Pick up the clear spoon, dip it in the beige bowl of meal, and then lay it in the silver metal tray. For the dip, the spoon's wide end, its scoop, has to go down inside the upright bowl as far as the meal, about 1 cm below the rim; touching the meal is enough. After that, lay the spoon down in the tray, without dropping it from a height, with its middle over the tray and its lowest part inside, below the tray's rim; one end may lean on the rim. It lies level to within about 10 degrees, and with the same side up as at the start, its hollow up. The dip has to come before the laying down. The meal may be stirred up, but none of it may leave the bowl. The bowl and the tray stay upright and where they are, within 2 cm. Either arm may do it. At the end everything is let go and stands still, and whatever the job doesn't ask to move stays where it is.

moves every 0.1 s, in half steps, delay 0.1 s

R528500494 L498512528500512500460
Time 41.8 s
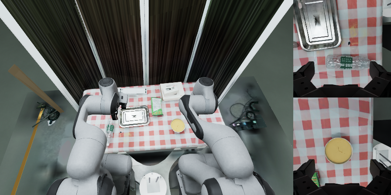C558 R571744367499600497499497400085e572656251 L450743369499600499498499400085e447656251

R557500487 L497526554500524500460
R571500484 L496532566500528500460
R588500477 L494540572496532500465
R594502471 L492544574494536502479
R598502466 L492544576494538502492
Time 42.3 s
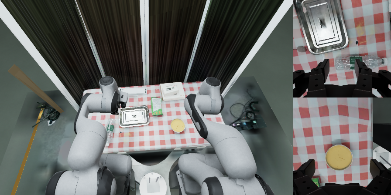C558 R581743366498600498498498400085e572656250 L450746376500600502486502401036e446654257

R572504468 L492534560494530502500
R572504468 L491532556496530504500
R574506466 L491532556496532504500
R586506465 L491532558498536504500
R570506468 L491528548498528502500
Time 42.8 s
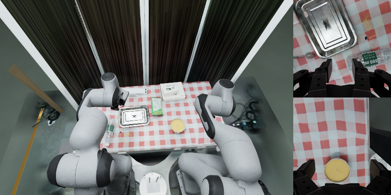C558 R596743363498600498497498400085e571657249 L450751386500600501468501405032e445650271

R572504470 L491530548498530502500
R578502473 L489534549498532504500
R588500471 L489536553498536504500
R571500478 L491530546498528504500
R575500480 L491536552498534504500
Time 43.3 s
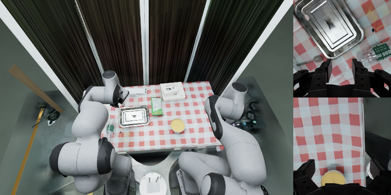C558 R612743358498600498497498400085e571657249 L449755393500600501450501413032e445649281

R581502481 L490542560498542504500
R569502486 L489538553498536504500
R551506493 L488544559498540504500
R530508500 L488550565498546504500
R518510503494496498500 L490556572498552502500
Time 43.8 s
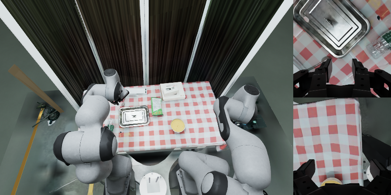C558 R620742355498600500497500400085e571657249 L449761402500600501432501427032e446649292

R516510503494496498500 L490560576498556502500
R516510503494496498500 L491564578496556502500
R514508505 L495566580496556502500
R510506505 L497570580496556500500
R506502502 L499572580498556498500
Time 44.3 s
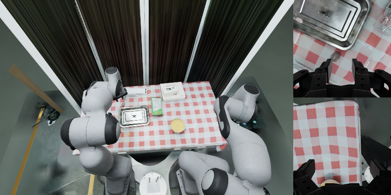C558 R622743356498600497499497400085e571656250 L447769412498600501412499452032e447651306

L499576578498554498500
L497580578498554498500
R498496496 L498582576498550498500
R498498496 L496578572498546496500
R496498496 L496572564498538496500
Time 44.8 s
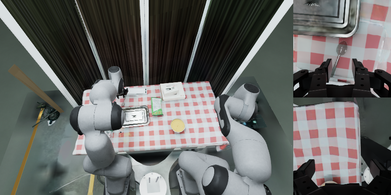C558 R623744356499600496499496400085e571656252 L447782425498600501401498487032e449657322

R496498498 L497552546498526496500
R496498498 L500544538498520496500
R496498498 L502536532500516496500
R496498498 L502534530500516496500
R496498498 L502534528500514496500
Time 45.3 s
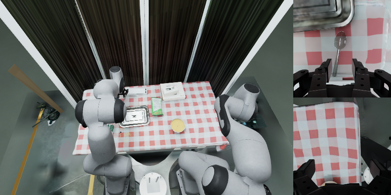C558 R623744356499600496499496400085e571656252 L446789430498600500400498501032e450662331

R496498498 L500534526500512496500
R496498498 L501532524500510494500
R496500498 L501532522500510494500
R496500498 L501530522500510494500
R496502496 L501528520500510496500
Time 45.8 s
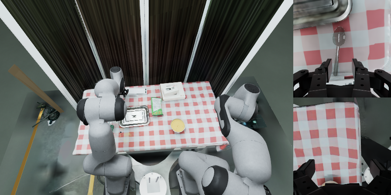C558 R623743356499600497499497400085e571656252 L446792433498600500400498507032e449664335

R496504496 L503524518500506496500
R496504496 L503518514500504496500
R498502498 L503516512
L501514510
L501514510
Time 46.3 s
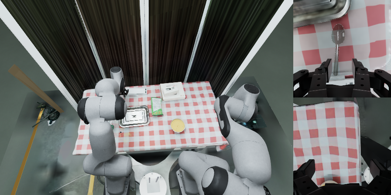C558 R622744356498600497499497400085e571656251 L446794434498600500400498509032e449665336

L502512508
L502510506
L502506504
hold
hold
